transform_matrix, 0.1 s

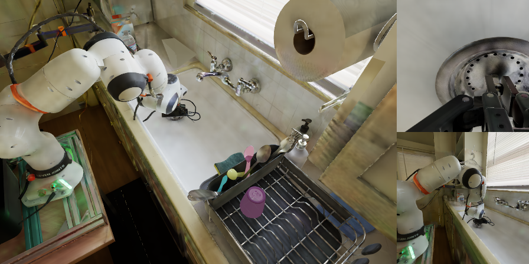R 590 230 -2, 13 28 -95, -90 44 0, 13. Camera 226 -662 934, 33 56 -76, 86 -51 0
matrix: -0.419 -0.898 0.133 0.590 -0.854 0.439 0.280 0.230 -0.310 0.004 -0.951 -0.002; gripper: 0.013

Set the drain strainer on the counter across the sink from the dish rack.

matrix: -0.419 -0.899 0.131 0.589 -0.854 0.439 0.279 0.230 -0.308 0.005 -0.951 0.030; gripper: 0.000
